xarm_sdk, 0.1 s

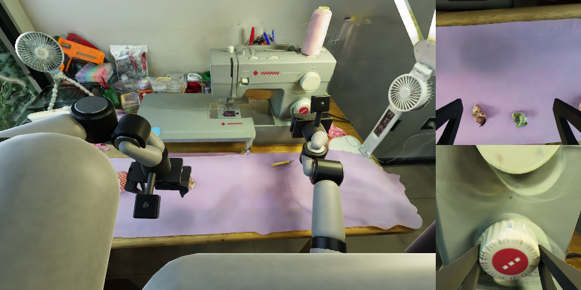R 617 -209 134, 100 2 -1, 2 -100 7, 54. L 344 190 94, -1 3 -100, 1 100 3, 89. Base. Camera 65 60 545, 70 0 -72, 0 -100 0
right.set_servo_cartesian([617.4, -209.0, 134.2, 101.2, -85.9, 79.9])
right.set_gripper_position(511)
left.set_servo_cartesian([344.0, 190.1, 94.3, 178.0, -0.8, 179.7])
left.set_gripper_position(842)
base.move(0.0, 0.0, 0.0)

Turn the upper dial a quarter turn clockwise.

right.set_servo_cartesian([617.6, -208.8, 138.4, 90.4, -86.8, 90.8])
right.set_gripper_position(467)
